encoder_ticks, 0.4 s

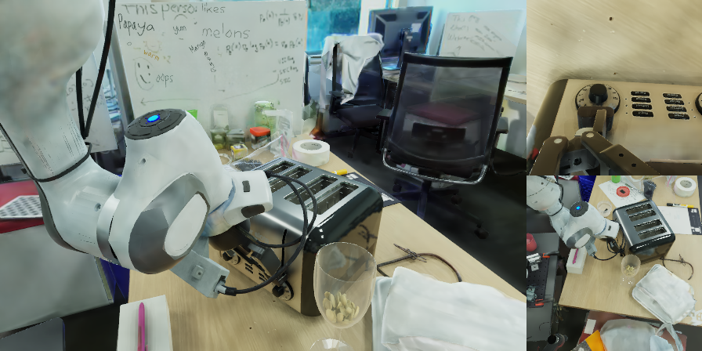R joints 5 22 3 -147 -24 194 12, 523 135 90, 40 16 -90, -33 94 2, 88. Camera 316 -277 504, 44 77 -45, 86 -51 -3
2102,2298,2085,379,1777,4251,2179,88

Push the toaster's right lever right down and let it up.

1867,2199,2317,364,1739,4144,2199,88
